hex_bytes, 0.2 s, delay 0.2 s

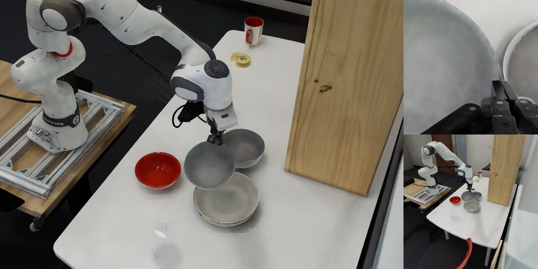R 58 1202 1190, 6 99 15, 42 -16 89, 2. Camera 1406, 0 70 71, 100 0 0

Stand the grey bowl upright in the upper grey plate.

75E7F591890C7F7806FFF
